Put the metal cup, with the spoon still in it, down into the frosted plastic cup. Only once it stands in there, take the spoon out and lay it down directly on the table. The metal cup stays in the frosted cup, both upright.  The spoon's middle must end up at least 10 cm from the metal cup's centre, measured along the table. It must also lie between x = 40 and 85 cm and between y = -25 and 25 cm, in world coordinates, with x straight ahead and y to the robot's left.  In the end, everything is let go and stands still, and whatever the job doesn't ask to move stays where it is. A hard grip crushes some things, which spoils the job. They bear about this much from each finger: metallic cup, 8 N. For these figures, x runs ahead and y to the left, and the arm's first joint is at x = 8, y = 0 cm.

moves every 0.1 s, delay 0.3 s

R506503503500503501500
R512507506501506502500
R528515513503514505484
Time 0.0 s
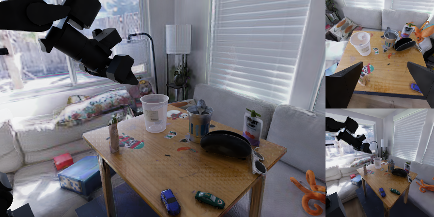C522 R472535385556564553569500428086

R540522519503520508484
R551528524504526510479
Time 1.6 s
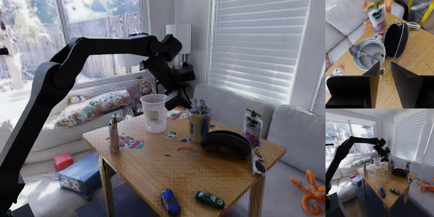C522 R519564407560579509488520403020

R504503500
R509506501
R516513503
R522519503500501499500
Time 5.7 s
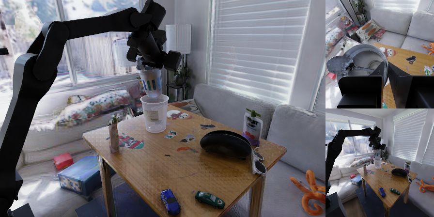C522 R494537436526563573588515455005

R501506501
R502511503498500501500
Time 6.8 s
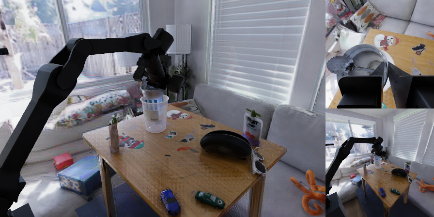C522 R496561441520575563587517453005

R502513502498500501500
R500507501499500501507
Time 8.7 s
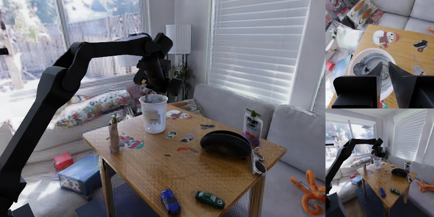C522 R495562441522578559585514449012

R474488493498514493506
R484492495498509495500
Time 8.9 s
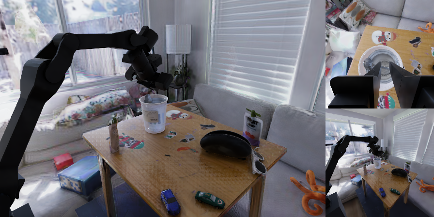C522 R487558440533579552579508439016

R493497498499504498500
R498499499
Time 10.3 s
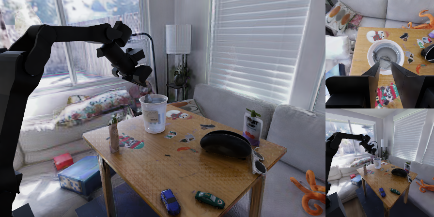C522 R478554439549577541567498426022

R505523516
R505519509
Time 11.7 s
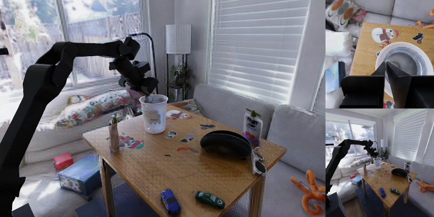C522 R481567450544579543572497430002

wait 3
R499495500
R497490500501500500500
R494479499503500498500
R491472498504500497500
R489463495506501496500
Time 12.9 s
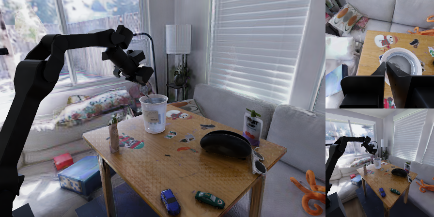C522 R477553450548574548572499430002

R492461490508501495500
R493473493505500497500
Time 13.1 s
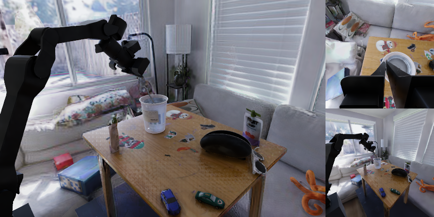C522 R474544448550569552572500431002

R497484495503500498500
R499493498
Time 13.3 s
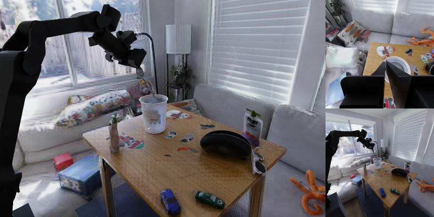C522 R473535447553563556572502430002

R500498499
hold
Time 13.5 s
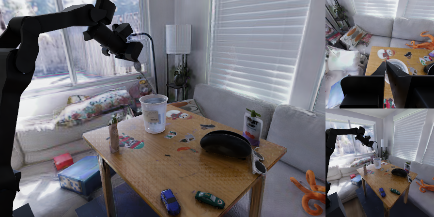C522 R472530446554560558572503431002

hold
R506501497500499499500
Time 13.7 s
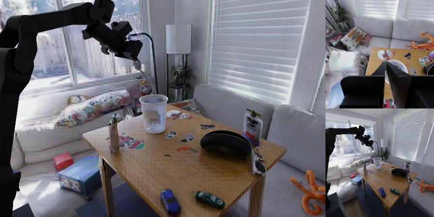C522 R472529445555559559572503431002

R511502494501499498500
R524505485503497496500
R534507478505494494500
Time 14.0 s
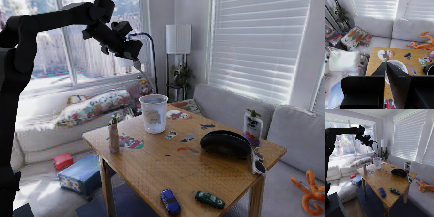C522 R472529445555559559572503431002

R543516473506492493500
R544523472506493493500
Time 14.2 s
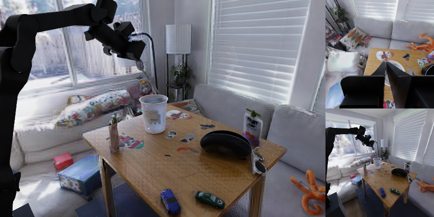C522 R475530443555558560573502431002

R540533475505494494500
R535538479504494494500
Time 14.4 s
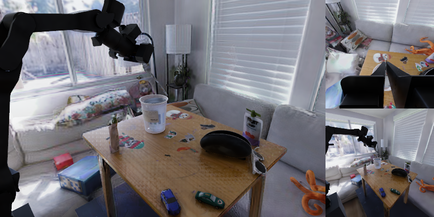C522 R483531438555553565576502435002

R528543484503495496500
R524546486503496497500
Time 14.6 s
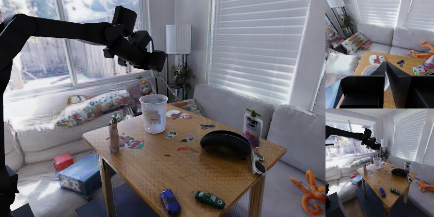C522 R492537432554548570579501438002

R520548488502497497500
R520548489502497497500
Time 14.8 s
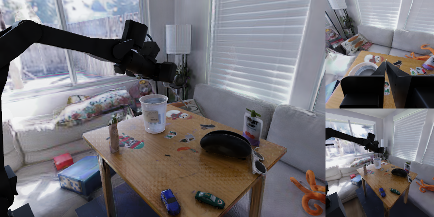C522 R498545428552544573581501442002

R514544486502498498500
R508540483502498498500
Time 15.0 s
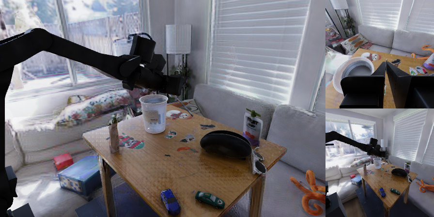C522 R503554425551541575582500443002

R497532480
R490524478
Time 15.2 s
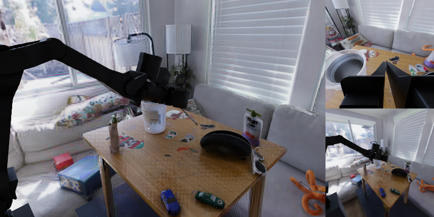C522 R506563422551539577583500445002

R487523479
R488525481
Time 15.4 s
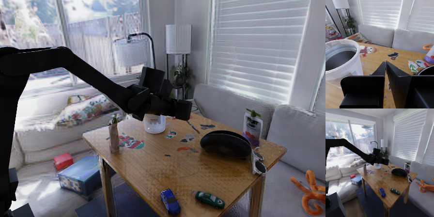C522 R507571418550538578584500446002

R490528482
R491528484
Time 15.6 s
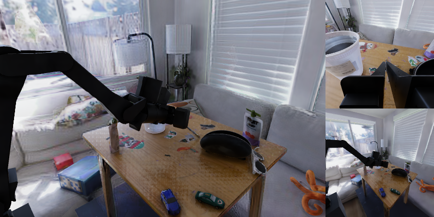C522 R504575414550537578584499446002

R492528487
R494526490
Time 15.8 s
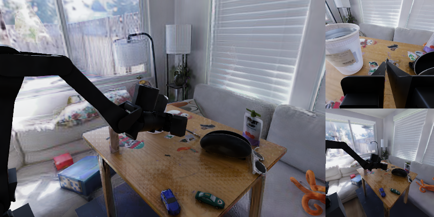C522 R502579411550536578584499446001

R496524493
R497524494
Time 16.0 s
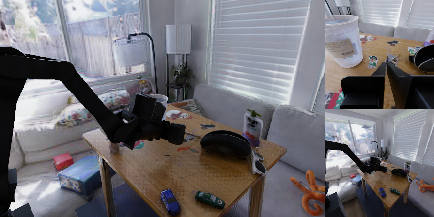C522 R500585407551536578584499446001

R497521495
R497517496
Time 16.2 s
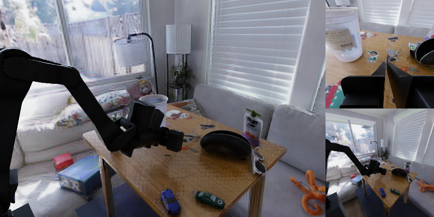C522 R499589406551536578584499446001

R498510498
R499505499
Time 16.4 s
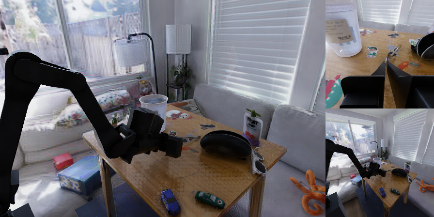C522 R499593405551536578584499446001

R499502499
hold
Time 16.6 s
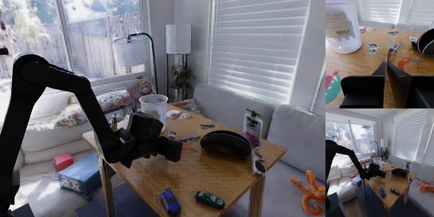C522 R498596404551536578584499446001

R499502500
hold
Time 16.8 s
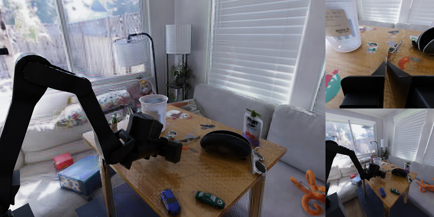C522 R498596404551536578584499446001

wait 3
R500500500499500500533
R500500499499500500533
R500501500500500500522
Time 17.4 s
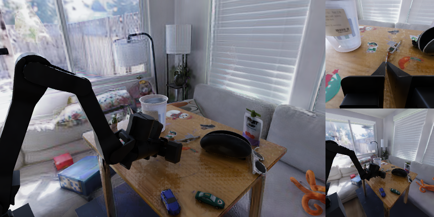C522 R498597404551537578584499446001

hold
hold
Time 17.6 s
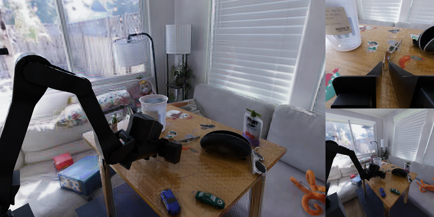C522 R498597404550538578584500446023

hold
hold
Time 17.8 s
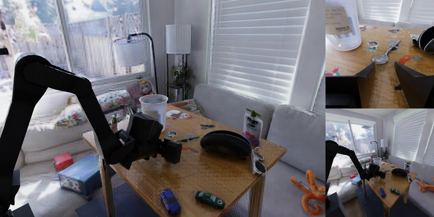C522 R498597404550537578584499446036

hold
R496496495
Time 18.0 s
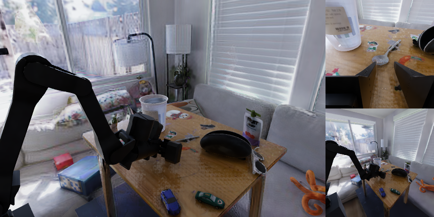C522 R498597404550537578584499446034

R494491490
R491476486
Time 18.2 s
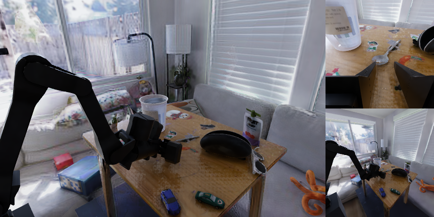C522 R498597404550537578584499446034

R489463484
R490455487
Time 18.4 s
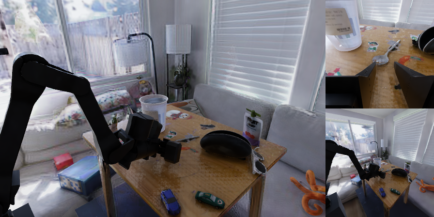C522 R497596403550537578584499446034

R494452492
R497463496
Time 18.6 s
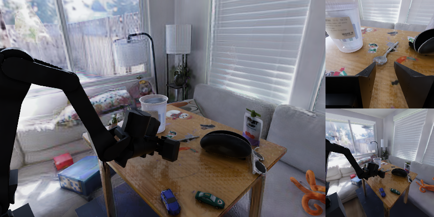C522 R496590400550537578584500446034

R498476497
R498491498
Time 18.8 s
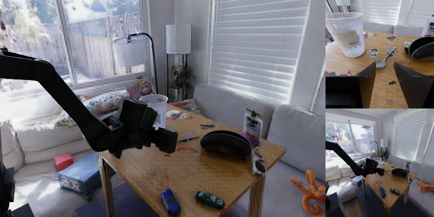C522 R494581398551537578584500446034

R499497500
hold
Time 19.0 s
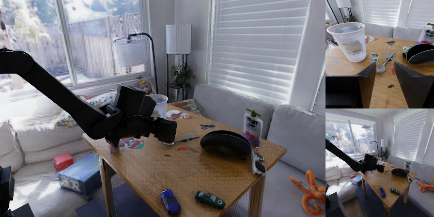C522 R494574397550537578584500446034

hold
hold
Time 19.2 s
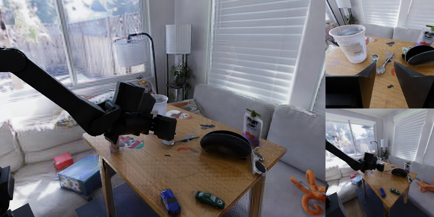C522 R493573397550537578584500446034

hold
hold
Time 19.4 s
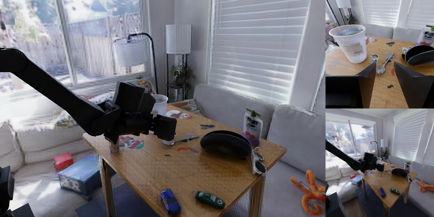C522 R493573397550537578584500446034

hold
hold
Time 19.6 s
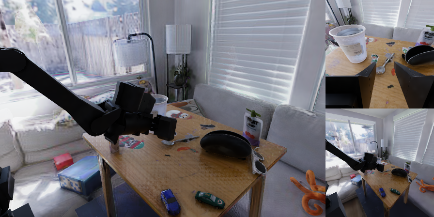C522 R493573397550537578584500446034

hold
hold
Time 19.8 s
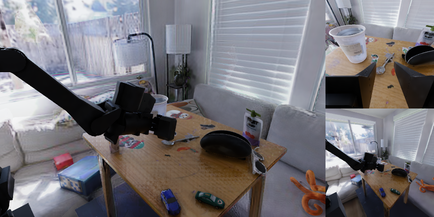C522 R493573397550537578584500446034

hold
hold
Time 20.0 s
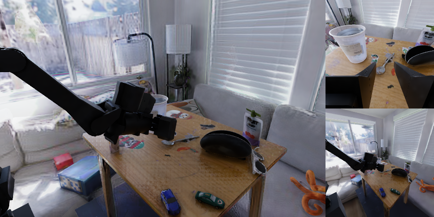C522 R493573397550537578584500446034

hold
hold
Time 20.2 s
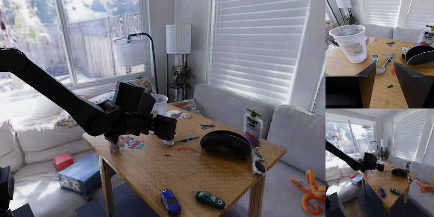C522 R493573397550537578584500446034

done
